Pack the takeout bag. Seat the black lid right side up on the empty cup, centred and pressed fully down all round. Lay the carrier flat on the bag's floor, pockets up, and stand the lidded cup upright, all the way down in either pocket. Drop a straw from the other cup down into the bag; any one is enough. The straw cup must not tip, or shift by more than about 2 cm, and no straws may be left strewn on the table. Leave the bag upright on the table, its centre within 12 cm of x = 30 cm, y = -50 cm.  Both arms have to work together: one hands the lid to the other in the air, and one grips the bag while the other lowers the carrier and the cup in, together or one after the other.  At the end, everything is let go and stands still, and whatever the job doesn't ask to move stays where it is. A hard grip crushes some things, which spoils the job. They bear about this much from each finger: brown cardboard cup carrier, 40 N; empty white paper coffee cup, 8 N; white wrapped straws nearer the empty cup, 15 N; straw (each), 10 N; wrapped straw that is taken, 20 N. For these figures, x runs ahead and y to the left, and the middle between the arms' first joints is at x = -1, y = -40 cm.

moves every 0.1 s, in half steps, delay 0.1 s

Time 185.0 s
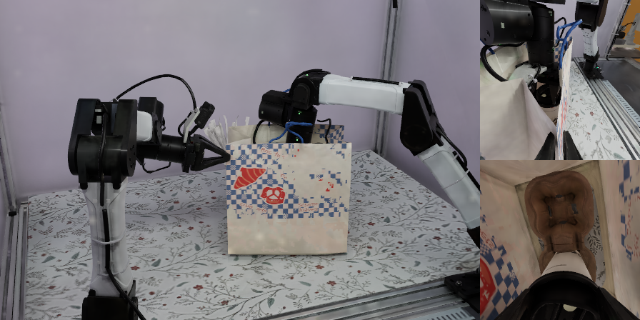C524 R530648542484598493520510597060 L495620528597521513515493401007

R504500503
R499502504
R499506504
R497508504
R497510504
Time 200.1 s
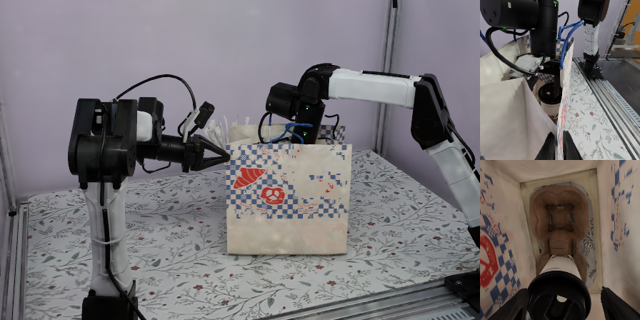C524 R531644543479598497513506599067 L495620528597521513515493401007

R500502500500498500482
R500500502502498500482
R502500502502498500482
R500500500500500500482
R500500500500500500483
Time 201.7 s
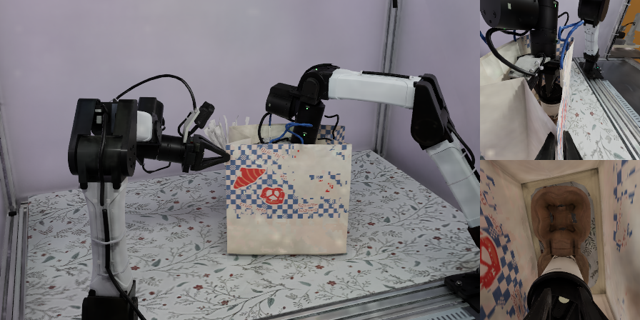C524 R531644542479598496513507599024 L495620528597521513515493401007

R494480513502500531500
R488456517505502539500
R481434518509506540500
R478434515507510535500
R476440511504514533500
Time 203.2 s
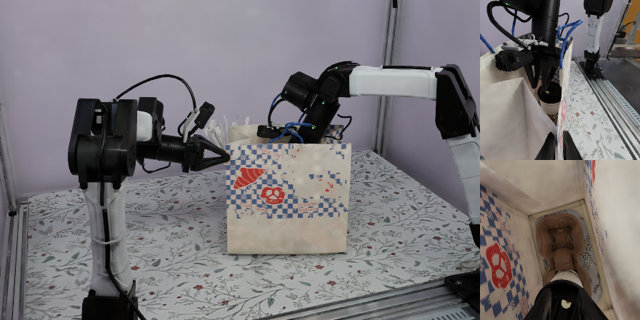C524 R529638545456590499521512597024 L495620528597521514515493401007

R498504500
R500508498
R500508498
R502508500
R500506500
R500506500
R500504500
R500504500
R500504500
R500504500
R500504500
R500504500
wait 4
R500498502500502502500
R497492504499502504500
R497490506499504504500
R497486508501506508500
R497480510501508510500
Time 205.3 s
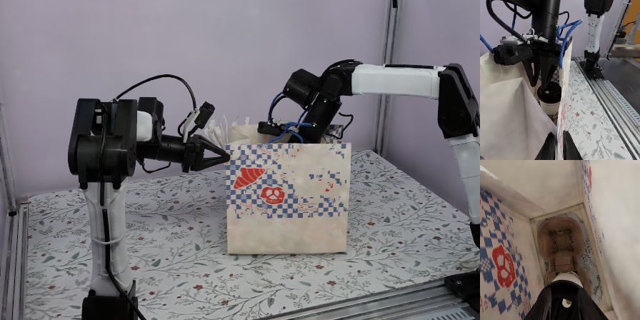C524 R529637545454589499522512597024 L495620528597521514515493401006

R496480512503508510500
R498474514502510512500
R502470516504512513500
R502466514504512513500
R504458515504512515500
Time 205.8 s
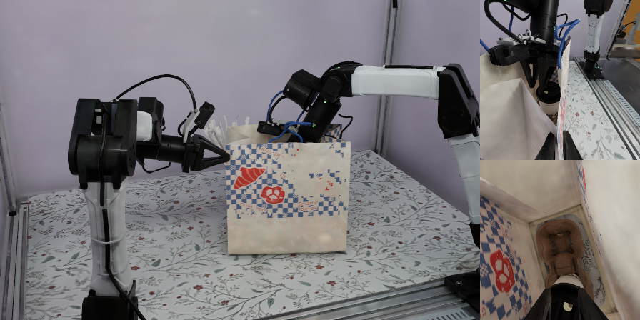C524 R528638546453588499524514596024 L495620528597521514515493401006

R504452515506514517500
R504454515506512515500
R502454512506514515500
R500452512506514517500
R500456512506514515500
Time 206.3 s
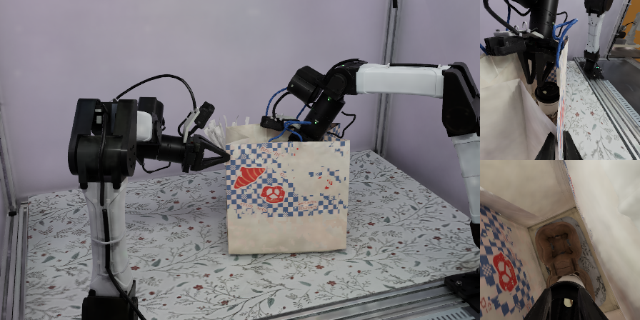C524 R528635547450586501529516595024 L495620528597521514515493401006

R502454512506514515500
R502450512506516515500
R504454513506514513500
R506450513508516515500
R506446513508516515500
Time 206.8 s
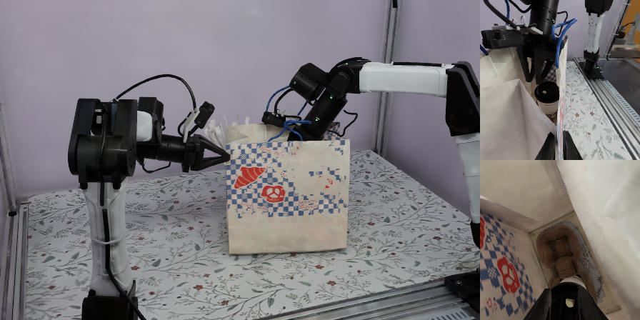C524 R528633548447585503532517593024 L495619528597521513515493401006

R506448515508516515500
R510446513508516513500
R500500500500500500500
R500500500
hold
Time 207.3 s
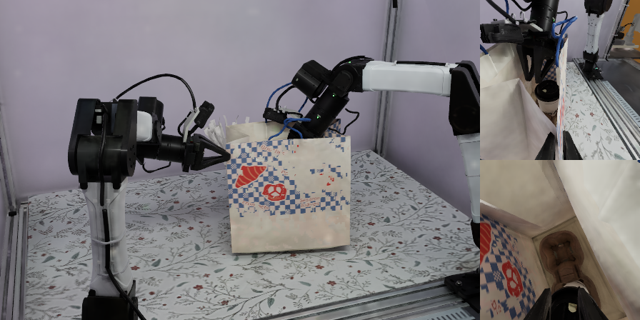C524 R528631547445583503533518593024 L495619528597520513514494401006

hold
R501498504
R501498504
R501496504
R501496504
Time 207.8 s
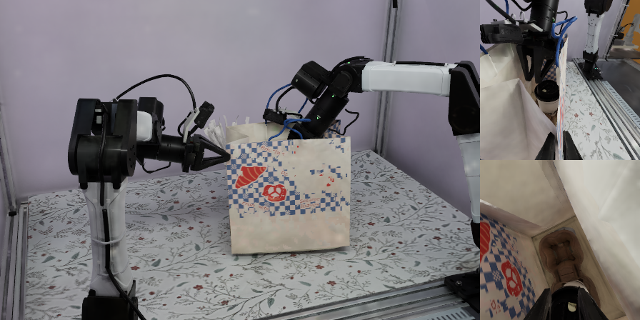C524 R528632547445584502533519593024 L495619528597520513514493401006

R501494504
R501494504
R499496504502498498500
R498500502504494497500
R496502501503490494500
R494506499503488494500
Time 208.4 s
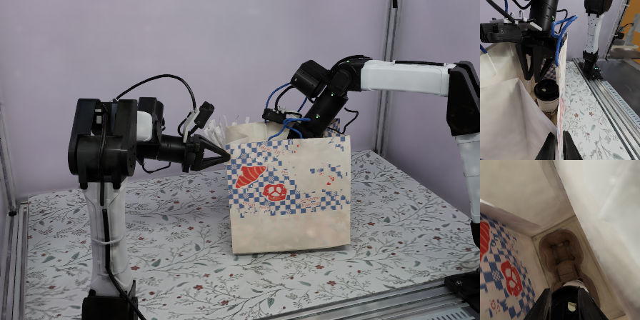C524 R528632548447584503532517593024 L495619528597521513515493401006

R492508497503484494500
R491510493503482494500
R491506491503486496500
R493504489502488498500
R493504489500492500500
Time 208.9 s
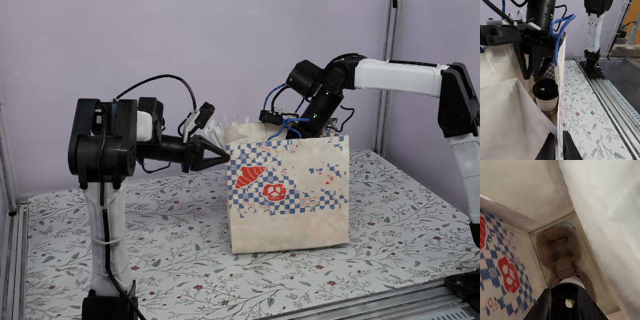C524 R528632549450586502527514595024 L495620528597522514516493402006

R495504489 L500496498
R493504489 L500496498
R495506489 L500496498
R495506491 L502496498
R497504494 L502496498
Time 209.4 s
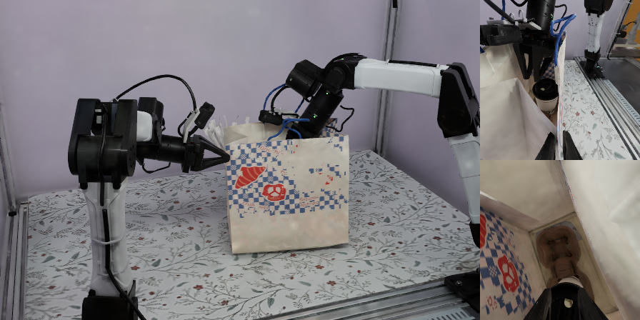C524 R528632549450587502526513596024 L495620528597522514516493402006

R497504494 L502496498
R497504494
R499502496
R499502496
hold
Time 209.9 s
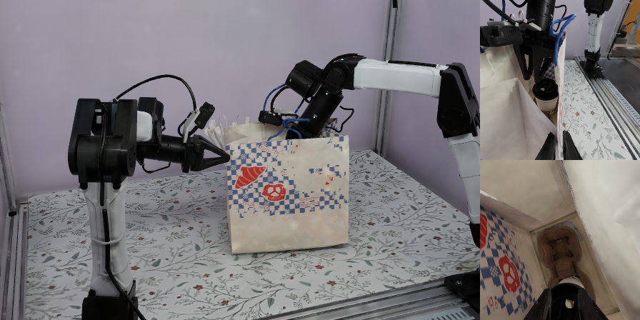C524 R528632549450586501525514596024 L495620528597522514516493402006

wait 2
L500498498500500498522
L500498498500500498522
L500500500500500500516
L498504498
R502502502 L498506498
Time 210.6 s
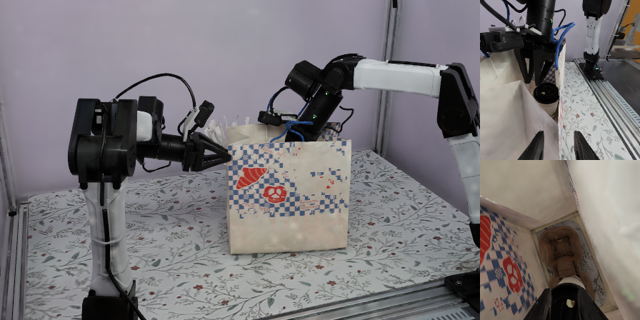C524 R527632548450586500524514596024 L495619528597520513515494401028

L498506498
L500506498
L498506498
L498504500
L498504500
hold
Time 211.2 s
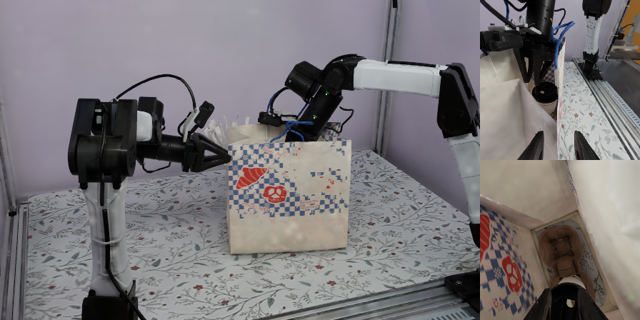C524 R527633548450587500525514596024 L495619528597520513515492401028

hold
hold
R499500504
R499500506501500504500
R499500508501498504500
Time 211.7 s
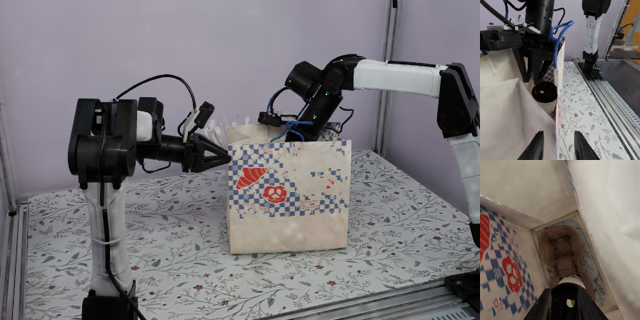C524 R527633548450587500525514596024 L495619527597521513515492401028

R499498508503496506500
R497488508503496508500
R499488510505496511500
R501484510503496508500
R501480510503498508500
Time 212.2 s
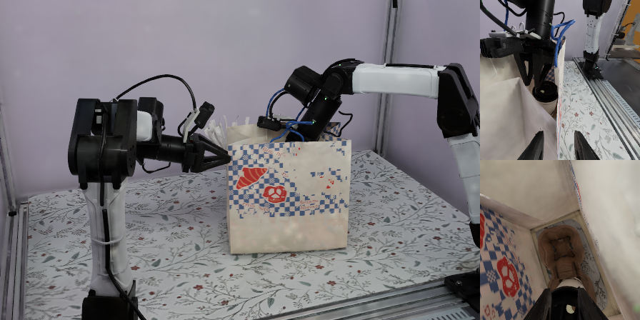C524 R527636548450586499523515596024 L495620528597521513515492401028

R501474508505498509500
R499474508505498509500
R501474508505500507500
R503476506503500506500
R503476504503500504500
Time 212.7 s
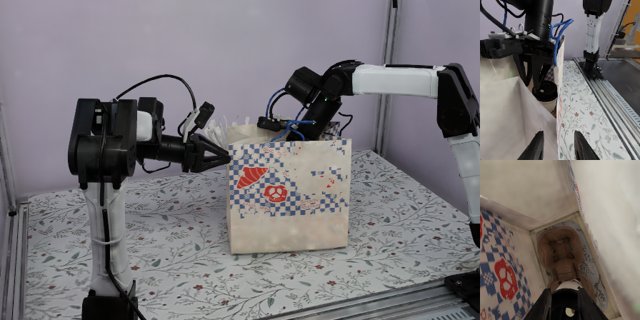C524 R527636549448586499522515596024 L495620528597521513515492401028

R502478502
R500484500
R498490500
R498494500
R498496500
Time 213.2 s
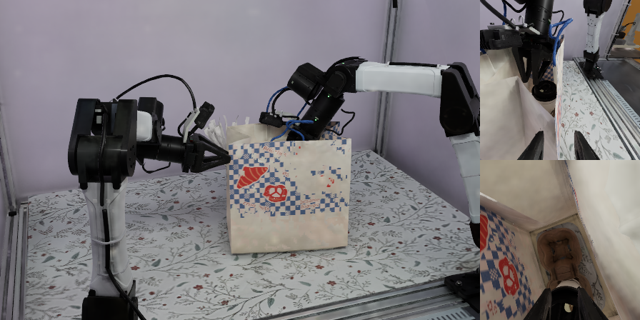C524 R527634549447585500522514597024 L495620528597521513515492401028

R498496500
hold
hold
hold
R500506498
R502506498
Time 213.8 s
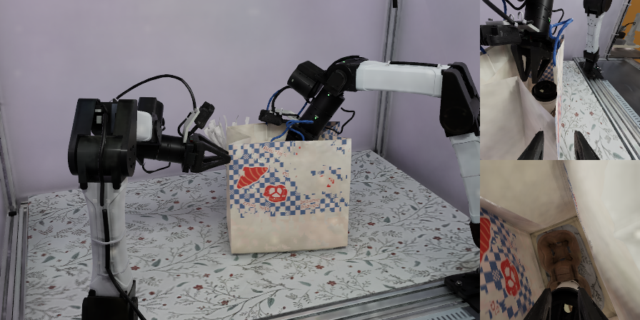C524 R527632549446584500521513597024 L495620528597521513515493401028

R500504498
R502506498
R502506498
R500506498
R500506498
R502506498
R500506498
R500508500
R500510502
R499512506
R499512508
R499512508
R499512508
R499512508
R499512508
R499512508
R499512508
R499512508
R499512508
R499510506
R497506504
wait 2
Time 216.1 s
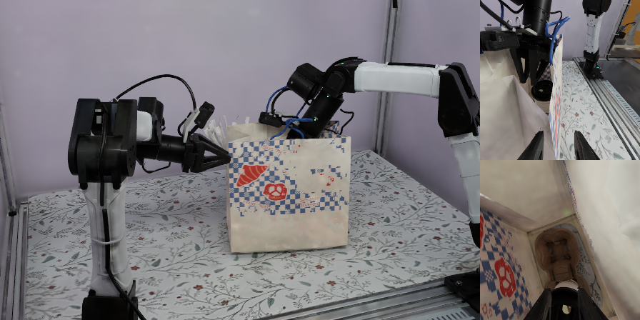C524 R527634550447585500522514597024 L495620528597521513515493401028

hold
R498496498
R498498500
R498498500
R498498500
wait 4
R500492498500502502500
R504488497499504504500
R506482497499508504500
R509478495499508506500
R513472496499512506500
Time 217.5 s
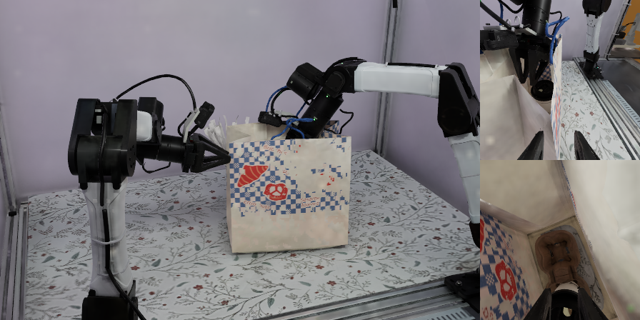C524 R526634551446584500522514597024 L495620528597521513515493401028

R515468494501512506500
R515468496501510506500
R513472496501508504500
R512480498502508502500
R512486498500506502500
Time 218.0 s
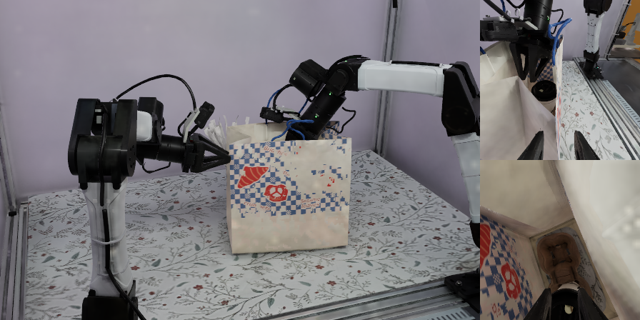C524 R527632550444583501524515596024 L495620528597521513515493401028

R512486498502506502500
R512486498
R510486497
R506488501
R504496501
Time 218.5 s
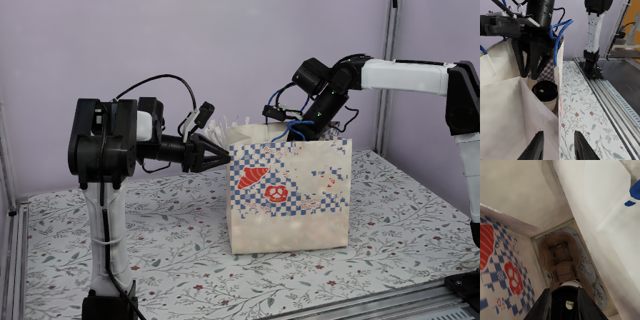C524 R528630550443582503526515595024 L495620528597521513515493401028

R502504500
R500506500
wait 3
R502492500498502502500
R504484501496506503500
R506476501496510503500
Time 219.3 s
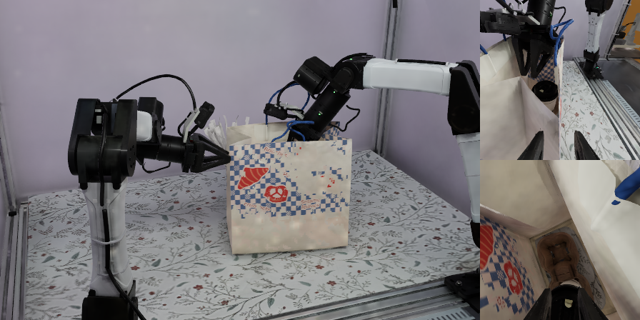C524 R528630550443582504528515595024 L495620528597521513515493401028

R510468503497510506500
R514462504499510506500
R518458502501508504500
R516464502502506502500
R512476502
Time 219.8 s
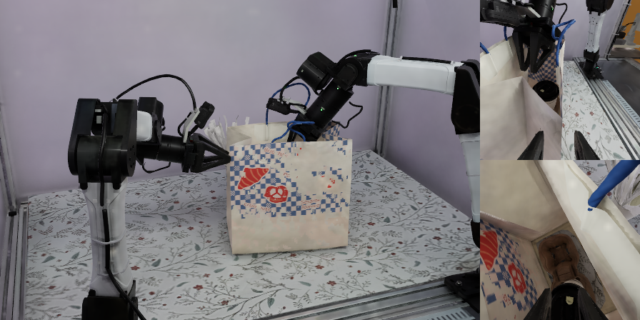C524 R529626550441581506532516594024 L495620528597521513515493401028

R510484503
R508486503
R506486503
R506486503
R506488503
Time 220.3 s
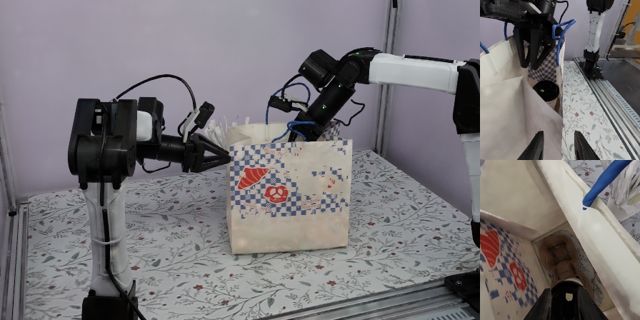C524 R530625550442581507533516593024 L495620528597521513515493401028

R504494501
hold
hold
hold
hold
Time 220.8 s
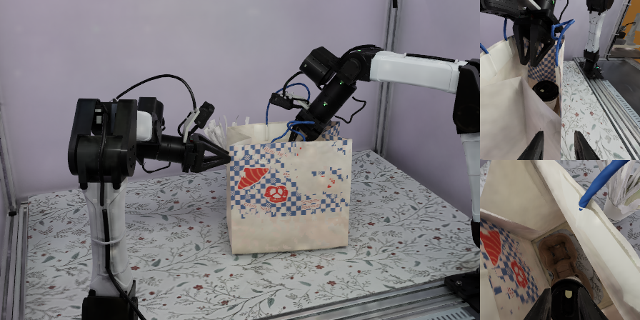C524 R531624551442581507533516593024 L495620528597521513515493401028

hold
R503488494504494501500 L472494496500492500500
R510478487506490501500 L443488492500482500500
R514466486510490501500 L419484485500468500500
R518460484512490502500 L412488476498460500500
R524446489515490506500 L421492471496454499500
R527438492517490506500 L427492476496450499500
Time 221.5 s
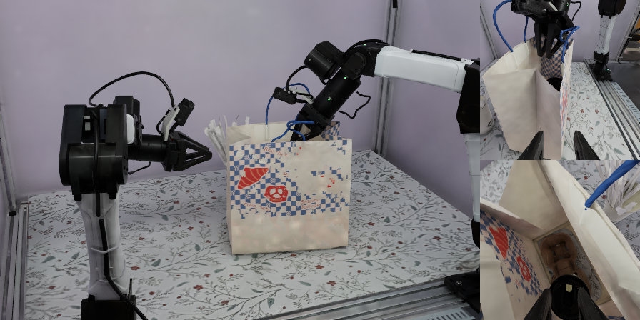C524 R533619550441580508531514594024 L484616524594520528530495405028

R535428495519490509500 L426494482494446499500
R540420499518492513500 L423494486494444499500
R534442503515494508500 L442500498492456499500
R543454512511492512500 L462510509492472499500
R550466521506490513500 L481518518490484499500
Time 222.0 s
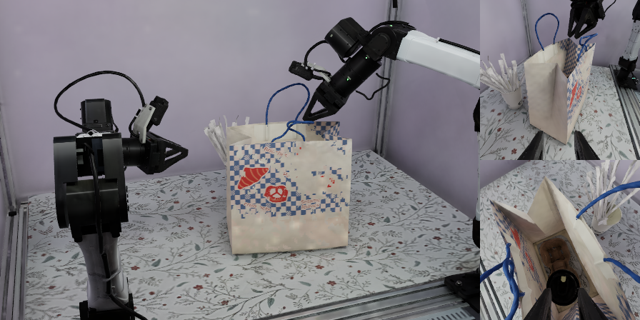C524 R539604549434574515528506596024 L471611517582519554555497417028

R547478523502490512500 L487528518488490498500
R546496534496486516500 L490528517488492498500
R537514541491482519500 L490528515490492499500
R529528552487478520500 L492526513492494499500
R509534566489476525500 L493518509494496499500
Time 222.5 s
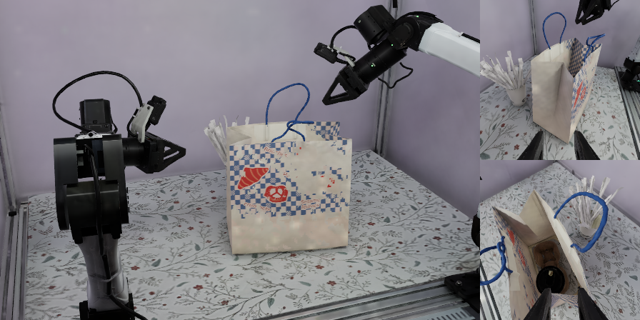C524 R552598558427567516528508596024 L470612518580520557559494419028

R485532567492472531500 L495504505
R466542570490470533500
R448560574490470531500 L500494500
R438564572490472531500 L502494498
R432560568494472531500 L502494498
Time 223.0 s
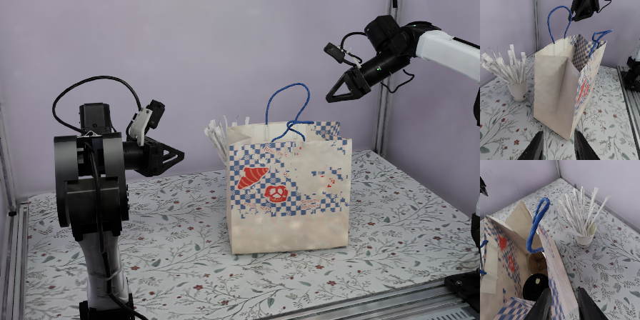C524 R553601572417556507520517596024 L469614519579521557560492420028

R427560561496474532500 L502494498
R427560559496476532500 L502494498
R424558558498476532500 L502494498
R422560554498478532500 L502496498
R420560552498480530500 L502496498
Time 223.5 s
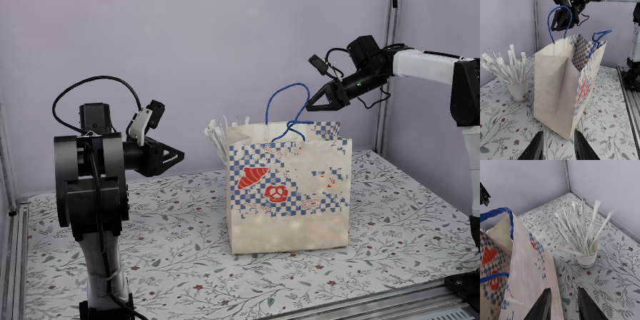C524 R542611584410543497507522597024 L469614519579521557560492420028

R419554550500480530500 L502496498
R415548543502480531500 L502494498
R416546541504480533500 L502496498
R417546531502478531500 L502496498
R431534517503480525500 L502496498
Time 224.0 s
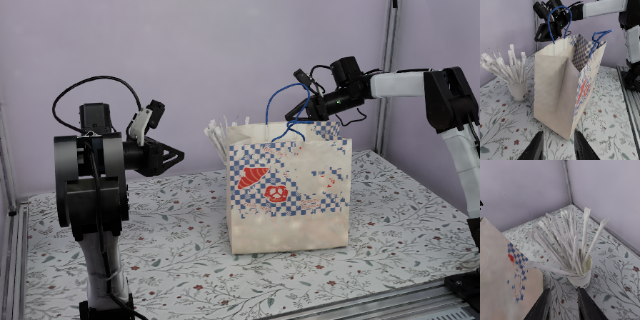C524 R530622596405529491498523597024 L469614519579521557560492420028

R440530510503482521500 L500496500
R451526505504484519500 L500496500
R453526504504486519500 L500496500
R455534502500486514500
R460540499498488512500
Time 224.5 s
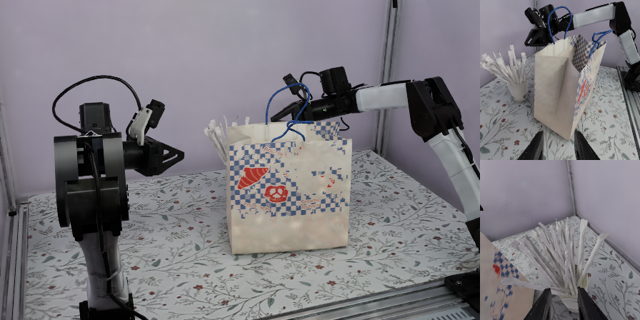C524 R522625600403519487491521597024 L469614519579521557560492420028

R464536499499488510500
R468534496501488508500
R470532496501488508500
R471536494499490506500
R471540494499490506500
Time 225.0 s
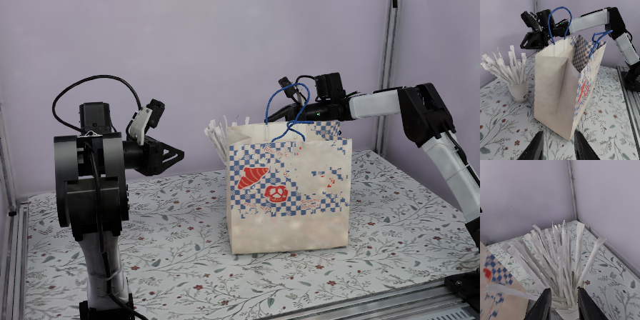C524 R519627602402515485488519597024 L469614520579521558560492420028

R475540491497490504500
R479536489497490504500
R483532488498490502500
R486530486498492502500
R485532488498492500500
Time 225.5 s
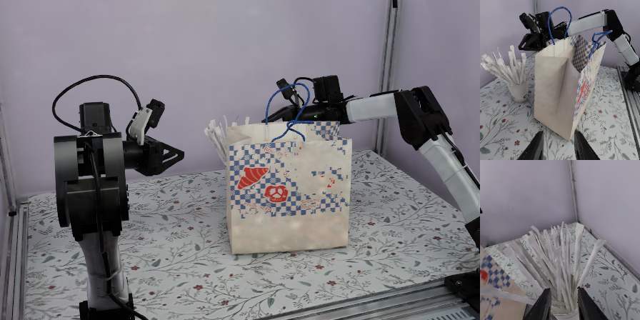C524 R517628603402513484487519597024 L469614520579521558560492420028

R485536488498492500500
R487536488498494500500
R491526491
R497510496
hold
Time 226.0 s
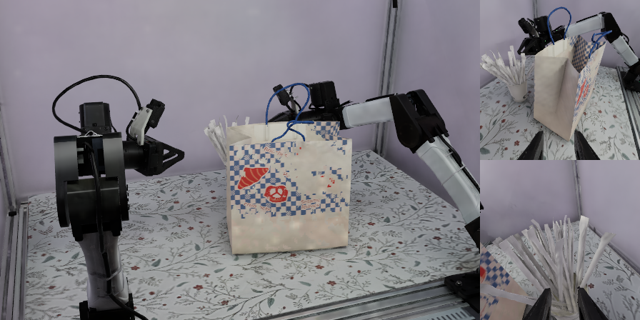C524 R515631602403512481484519597024 L469614519579521557560492420028

R504504501
R504506501
R504506501
R504502501
hold
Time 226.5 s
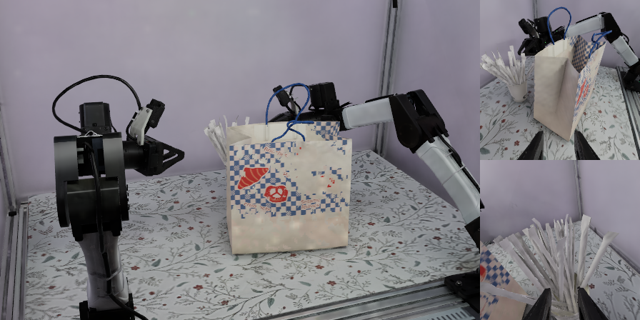C524 R515632601403512481483519597024 L469614519579521557560492420028

R502494502
R502494500
R500494500
R500494500
R500494500
R500494500
R500494500
R500494500
R500494500
R502494500
R482492496498508498500
R467492491499516496500
R457490490499522496500
R453482486502518498500
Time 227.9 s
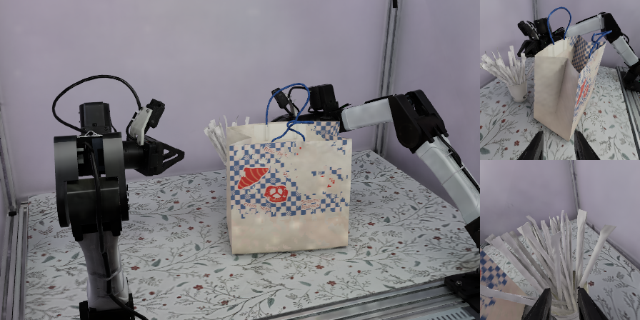C524 R513635601402514484487522597024 L469614519579521557560492420028

R459472490506516501500
R470466500508514503500
R479468507508512503500
R481466508507510505500
R481466506507506505500
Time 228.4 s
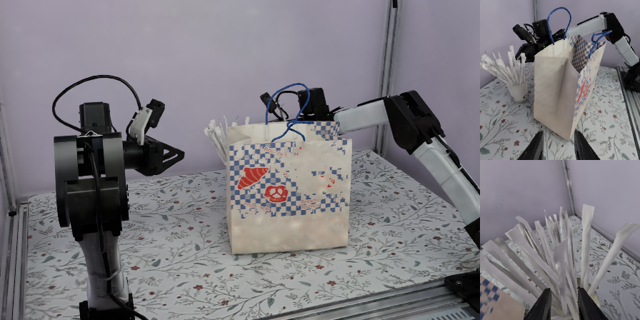C524 R507636599402517491495525597024 L469614519579521557560492420028

R475466503507504507500
R476464501509502507500
R480470501507502505500
R485480504507502505500
R489486507506502503485
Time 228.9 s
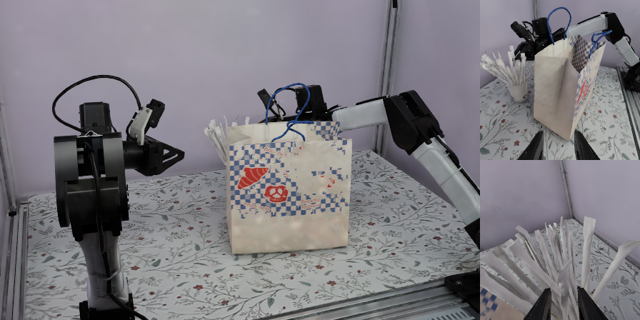C524 R504634598402516492496523597024 L469614519579521557560492420028

R491488507506502503485
R491488505506500503491
R492494503
R494506501
R496516499
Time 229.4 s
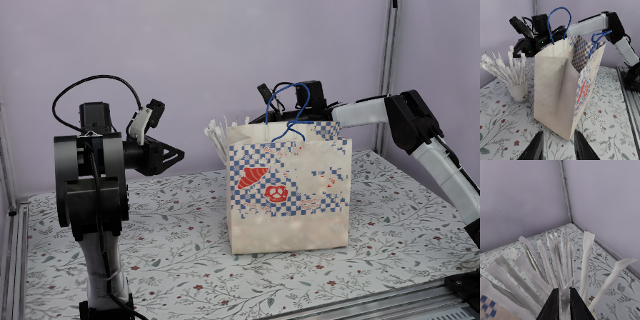C524 R503630599401514493496520598009 L469614519579521557560492420028

R498522500
R498522502
R500518502
R500510502
hold
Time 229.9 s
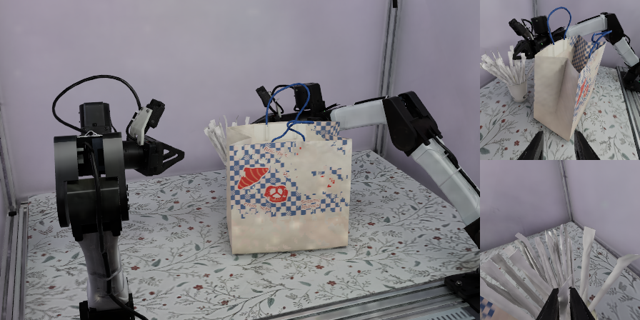C524 R503632599401515493496521598009 L469614519579521557560492420028

R502496500
R502494500
R500494500
R500494500
R502494500
R502496500
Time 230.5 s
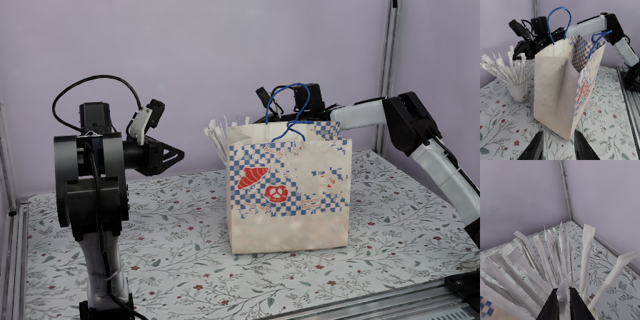C524 R503632599401516493496521598009 L469614519579521557560492420028

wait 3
R502498500500500502507
R500498500500500502507
R500498500500500502505
hold
hold
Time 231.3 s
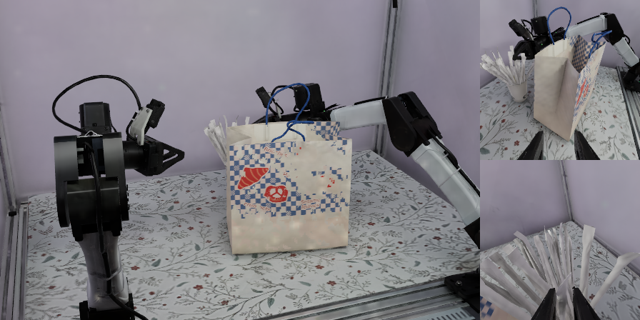C524 R503632599401516493496521598015 L469614519579521557560492420028

hold
R500498498500500500491
R500500498498500500491
R502502498498500500495
hold
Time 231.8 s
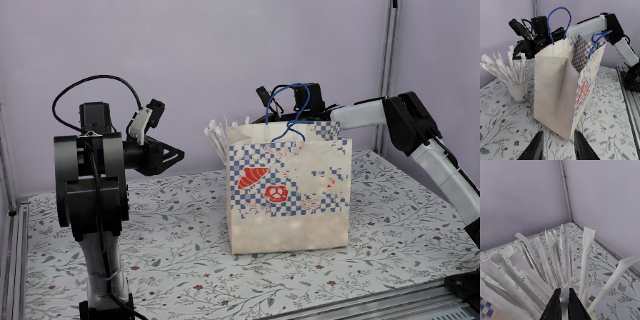C524 R503632599401515493496521598005 L469614519579521557560492420028

hold
hold
hold
hold
hold
